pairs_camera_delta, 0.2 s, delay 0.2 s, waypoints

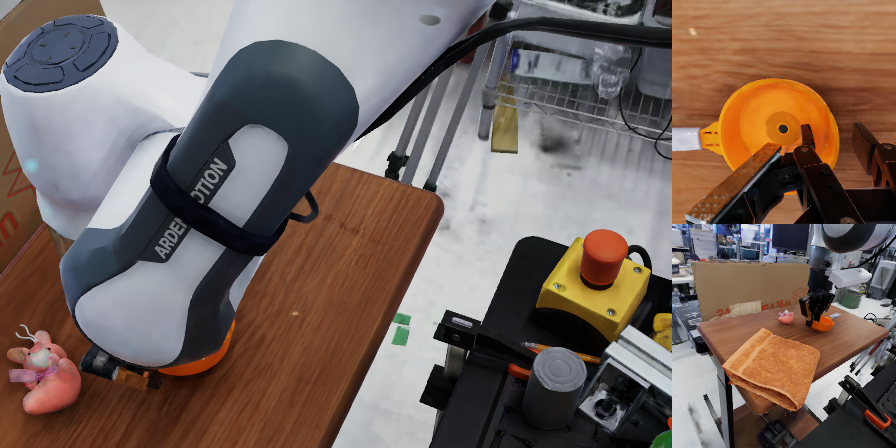R -148 112 864, 3 61 79, -37 74 -56, 34. Camera 755, 0 -66 -75

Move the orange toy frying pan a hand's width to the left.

position x=+0 y=-51 z=-59 rotation rx=+0.1 ry=+0.2 rz=-0.2 grip=+54
